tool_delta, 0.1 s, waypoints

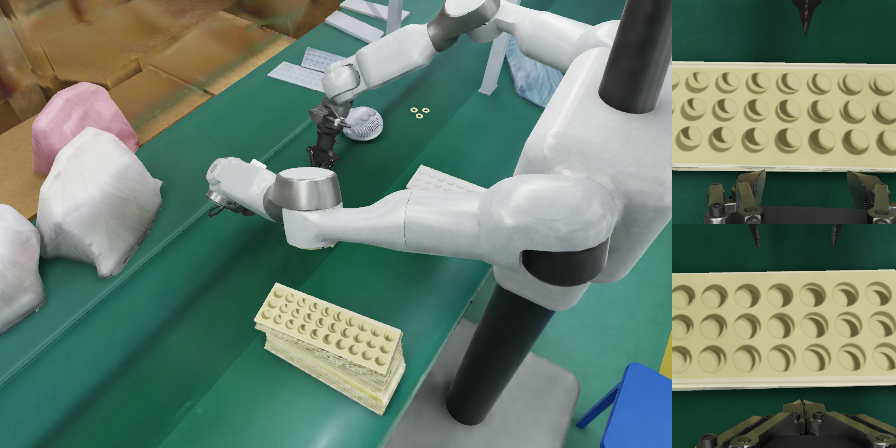R -57 991 976, -22 92 -31, -81 0 58, 0. L -137 991 863, 30 85 42, 82 0 -58, 63. Camera 1031, 0 76 65, 100 0 0

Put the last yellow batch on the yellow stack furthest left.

R502500503500500500500 L499500502499498500499
